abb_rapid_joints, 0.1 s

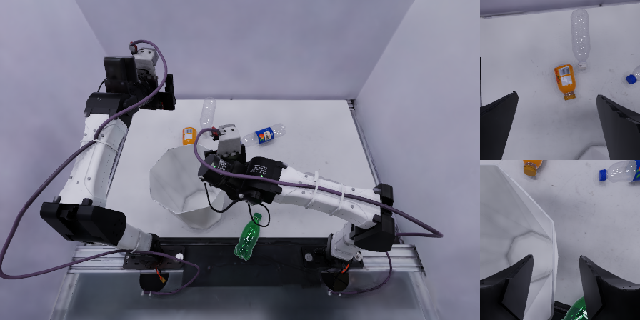R joints 73 96 98 -53 42 44, 208 58 275, 77 26 -58, 26 -96 -7, 55. L joints -5 88 99 -43 2 1, 427 268 343, 85 -10 -52, -11 -99 0, 93. Camera -111 10 854, 51 0 -86, 0 -100 0
T_ROB_R: MoveAbsJ [72.7,96.2,98.2,-53.2,41.5,44.5], vmax, fine, tool0;
T_ROB_R: g_MoveTo 54.6;
T_ROB_L: MoveAbsJ [-4.7,88.1,98.9,-42.5,2.1,0.9], vmax, fine, tool0;
T_ROB_L: g_MoveTo 92.7;

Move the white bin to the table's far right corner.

T_ROB_R: MoveAbsJ [72.8,96.8,98.3,-53.4,41.6,44.6], vmax, fine, tool0;
T_ROB_R: g_MoveTo 54.8;
